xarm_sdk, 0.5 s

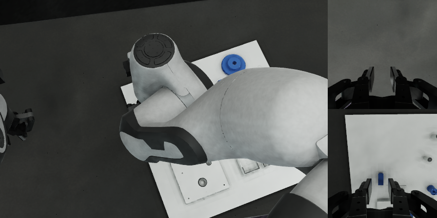R 469 -12 60, 0 0 -100, 17 -99 0, 26. L 428 291 183, 0 0 -100, 18 -98 0, 26. Camera 157 26 1007, 31 -6 -95, -18 -98 0
right.set_servo_cartesian([468.8, -11.7, 60.0, -179.8, -0.3, 9.6])
right.set_gripper_position(259)
left.set_servo_cartesian([427.9, 290.7, 182.8, -179.9, 0.0, 10.3])
left.set_gripper_position(259)

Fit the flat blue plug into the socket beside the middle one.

right.set_servo_cartesian([467.5, -12.5, 61.4, -179.8, -0.4, 9.7])
right.set_gripper_position(258)
left.set_servo_cartesian([429.2, 290.2, 181.3, -180.0, 0.2, 10.3])
left.set_gripper_position(262)
